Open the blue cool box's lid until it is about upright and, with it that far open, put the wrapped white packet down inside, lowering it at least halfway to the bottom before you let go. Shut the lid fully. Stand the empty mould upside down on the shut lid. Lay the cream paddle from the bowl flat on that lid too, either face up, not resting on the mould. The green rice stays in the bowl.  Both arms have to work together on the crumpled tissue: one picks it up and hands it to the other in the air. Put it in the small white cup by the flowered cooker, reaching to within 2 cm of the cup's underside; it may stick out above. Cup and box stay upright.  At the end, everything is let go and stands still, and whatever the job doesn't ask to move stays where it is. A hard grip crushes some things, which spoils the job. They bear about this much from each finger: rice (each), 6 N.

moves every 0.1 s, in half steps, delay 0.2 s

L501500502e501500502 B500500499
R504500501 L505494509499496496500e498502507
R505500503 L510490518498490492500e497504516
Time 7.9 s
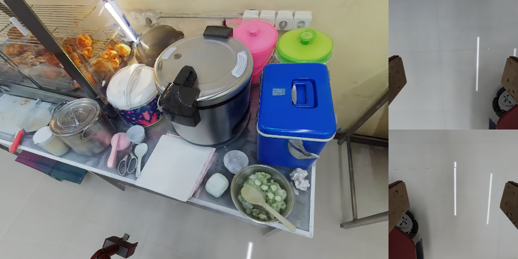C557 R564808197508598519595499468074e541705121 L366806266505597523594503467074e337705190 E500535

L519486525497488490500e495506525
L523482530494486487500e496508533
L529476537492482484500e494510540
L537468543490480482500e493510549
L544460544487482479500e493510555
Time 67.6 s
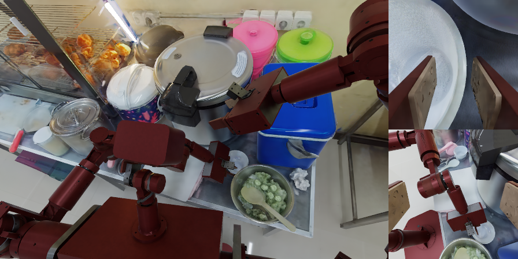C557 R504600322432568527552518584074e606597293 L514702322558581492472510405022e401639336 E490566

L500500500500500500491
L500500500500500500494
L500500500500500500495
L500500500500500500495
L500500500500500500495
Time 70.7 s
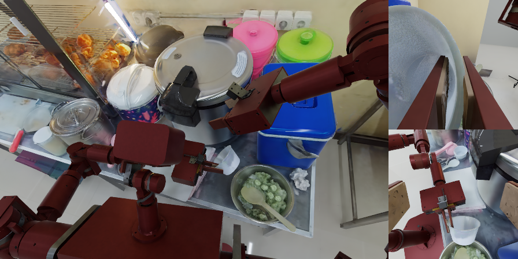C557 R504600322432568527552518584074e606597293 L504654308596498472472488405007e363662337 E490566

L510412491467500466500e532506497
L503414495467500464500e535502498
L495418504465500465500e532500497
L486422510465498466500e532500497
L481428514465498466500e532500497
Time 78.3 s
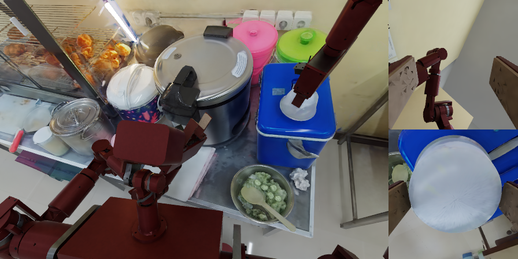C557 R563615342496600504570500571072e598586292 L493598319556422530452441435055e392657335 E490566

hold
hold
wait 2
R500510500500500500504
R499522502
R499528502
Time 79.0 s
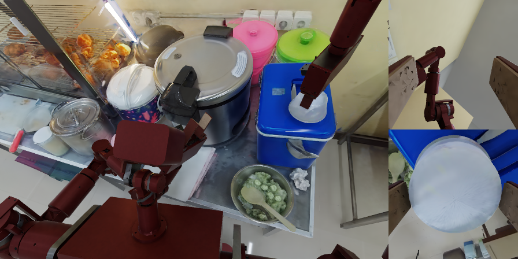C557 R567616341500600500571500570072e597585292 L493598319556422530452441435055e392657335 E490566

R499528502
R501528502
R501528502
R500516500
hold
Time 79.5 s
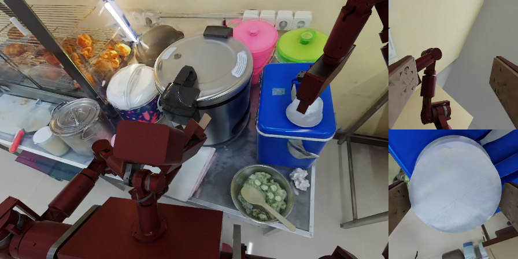C557 R567623341500600500571500570072e599589293 L493598319556422530452441435055e392657335 E490566

R500500500500500500514
hold
hold
hold
hold
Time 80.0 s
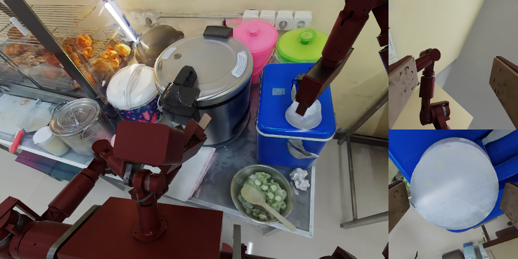C557 R567624341500600500571500570074e600589293 L493598319556422530452441435055e392657335 E490566

hold
R493462490504500499494
R487424479508500500494
R477420459518502499489e501446460
R469428443524504497489e515450450
R468430439526502497489
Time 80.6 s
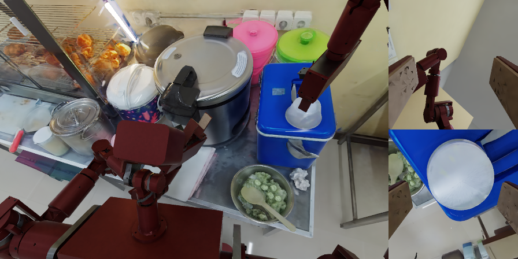C557 R565615338501600504572496570066e599585290 L492598320556422530452441435055e391657335 E490566

R468430441526502497489
R481458464516500497489
R495488491504500499489
R500500500500500500489
R500500500500500500494
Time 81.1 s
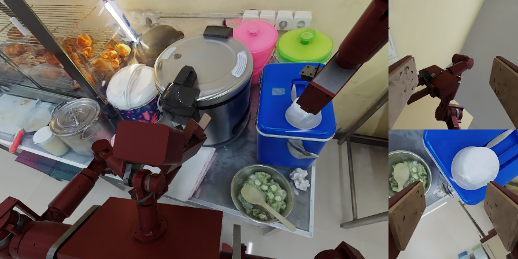C557 R557600326503597523573482566044e601575281 L492598319556422530452441435055e391657335 E490566

hold
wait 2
Le500500500
L503498497503500503500e498500501
L508496493508498506500e495498504
L514494492513496509500e495496504
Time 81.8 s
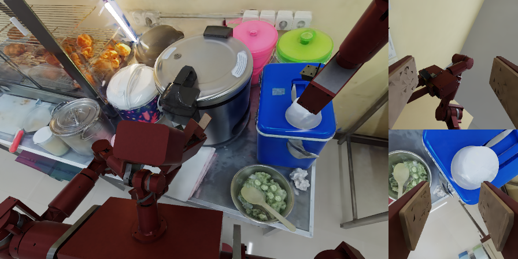C557 R558600326503597523573482566037e601575281 L493598319556423530452441435055e391657335 E490566

L519494486518496511500e493494504
L520494484522496512500e489494505
L522494483525496514500e487492506
L526496482528494517500e486492508
L527498479533492520500e486490508
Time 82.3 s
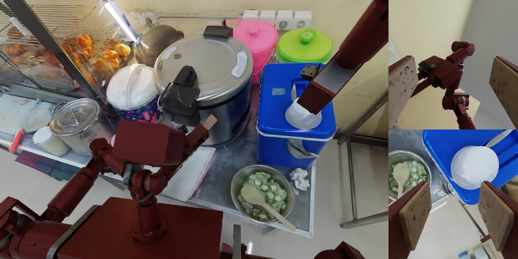C557 R558600326503597523573482566037e601575281 L497597315563425519460448425055e389656336 E490566

L527502478537494518500e484490509
L527504478539494520500e482488509
L526508476544492521500e482488509
L524514476544492521500e482488509
L521518479545492520500e479486508
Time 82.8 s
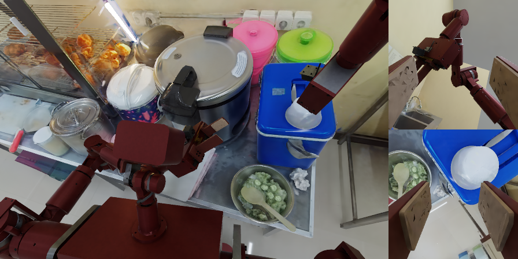C557 R558600326503597523573482566037e601575281 L505597309575434499473471408055e385653338 E490566

L517524480550494521500e478486509
L514528483552494520500e476486509
L509534487552496520500e478484509
L504538491554498520500e476484509
L498544492554498520500e477486507
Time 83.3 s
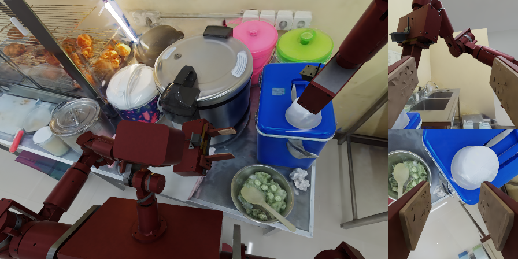C557 R558600326503597523573482566037e601575281 L510604304587455478482512402055e380649341 E490566

L491546498556500519500e477486507
L486548502552504520500e477486507
L479550508553502518500e476484505
L472550510553504516500e474484505
L465550515553506516500e476486505
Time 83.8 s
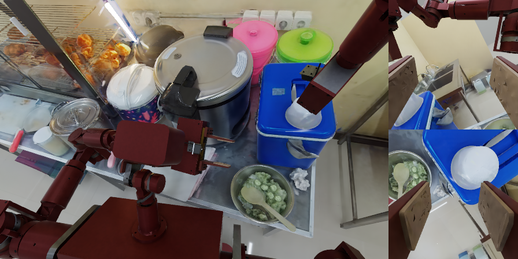C557 R558600326503597523573482566037e601575281 L508616303592487463475555420055e373645342 E490566

L459548518549508517500e476486505
L456550519547510518500e478486504
L452546520544512516500e478486504
L448544522542514515500e480488502
L447538524537512514500e480488502
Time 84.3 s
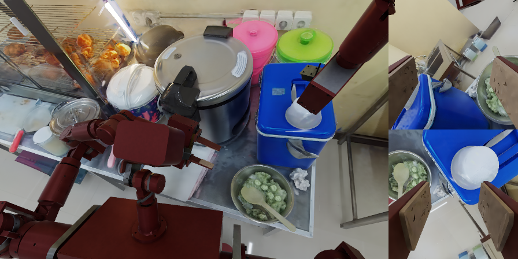C557 R558600326503597523573482566037e601575281 L497630307588520457460581456055e367642344 E490566

L445536525536512515500e480488502
L443532525533514513500e482490501
L447528524529514512500e484492501
L448524522526512511500e485492500
L452520520524512510500e485492500
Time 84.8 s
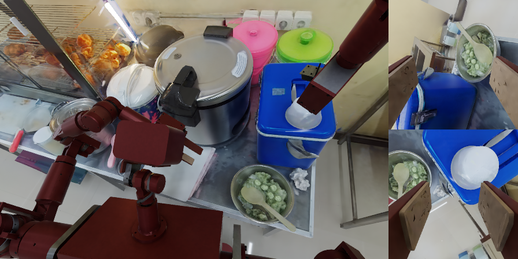C557 R558600326503597523573482566037e601575281 L483640313578546458446584491055e362639344 E490566

L458516519519510509500e490492501
L463512515515508508500e492494500
L470510513512508507500e494496500
L479508508509506504500e496496499
L488504503e496498499
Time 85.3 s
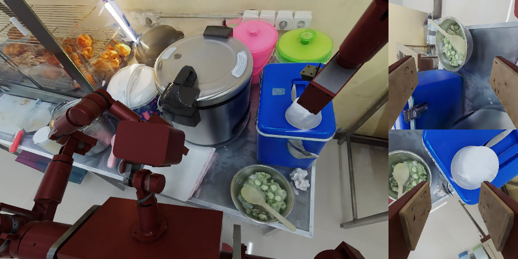C557 R558600326503597523573482566037e601575281 L471644318570560461439579512055e359637344 E490566

L494502502e500500500
L498500501
hold
hold
hold
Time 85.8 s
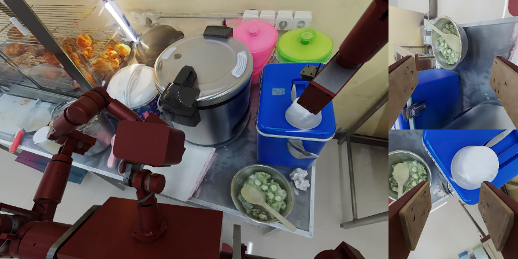C557 R558600326503597523573482566037e600575281 L469645319569562461439578515055e358637344 E490566

R494506502e498500501
R476524505499496496500e493498504
R452550508500492492500e485494506
R433576505499490490500e479492508
R426600495493488492500e476490509
R424624476489488491500e472488510
R433642455483492492500e469486509
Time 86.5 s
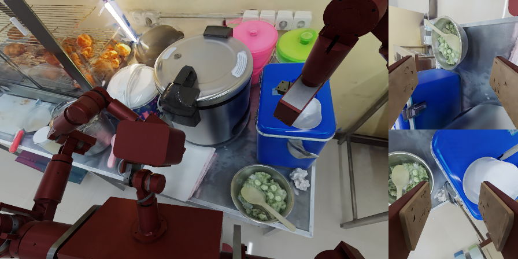C557 R547613327507597522568479570037e597574282 L469645319569562461439578515055e358637344 E490566

R446656430477494492500e465484508
R468654412473500493500e464484506
R488642397471508494500e464484506
R507626390471514492500e466484504
R518604392472518491500e468484503
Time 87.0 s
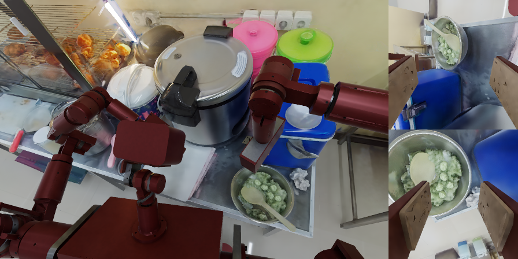C557 R533652309513599502564490576037e589570284 L469645319569562461439578515055e358637344 E490566

R522580406477518492500e471486502
R518554428484514494500e479490500
R513528459493510496500e489494499
R506510484e496498499
hold
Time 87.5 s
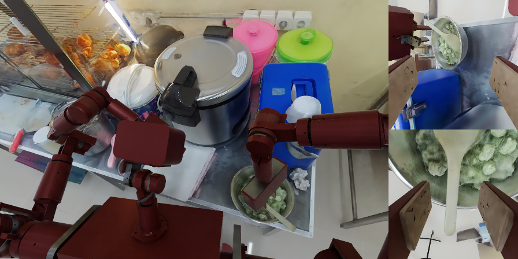C557 R537674286518596480574500567037e582567285 L469645319569562461439578515055e358637344 E490566

hold
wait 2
R502512499498502499500
R506522498495504497500
R505526496494504495500
R505524496495504497500
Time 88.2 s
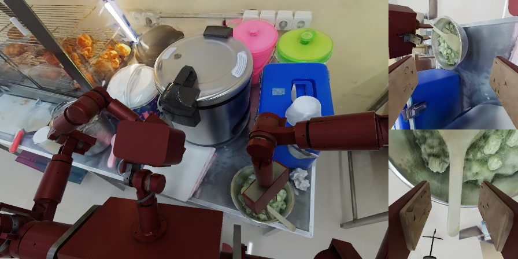C557 R537676284518596478576500565037e581567286 L469645319569562461439578515055e358637344 E490566

R505524496495502497500
R505526496497502497500
R505528494497504497500
R503516495
R505516494
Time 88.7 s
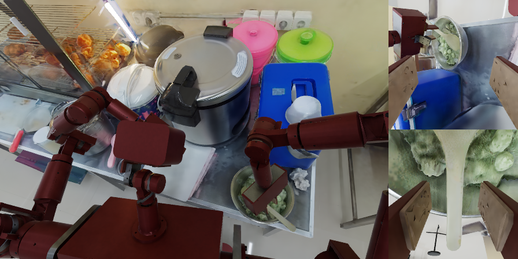C557 R539683283520594474578500563037e579571290 L469645319569562461439578515055e358637344 E490566

R505524494
R505520494
R505520494
R506524492
R505520494
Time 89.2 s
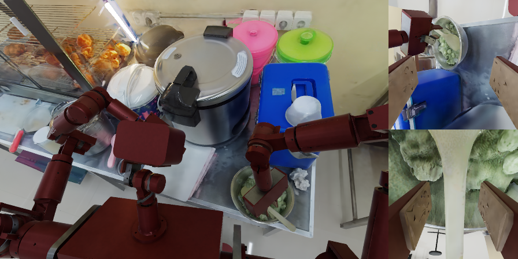C557 R540688282521594473579500562037e578573293 L469645319569562461439578515055e358637344 E490566

R501508498
hold
R500500500500500500494
R500500500500500500494
R500500500500500500489
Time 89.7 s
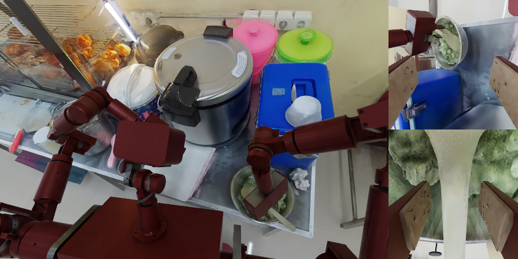C557 R540691281521594473578500562035e578575295 L469645319569562461439578515055e358637344 E490566

R500500500500500500489
R500500500500500500489
R500500500500500500489
R500500500500500500489
R500500500500500500494
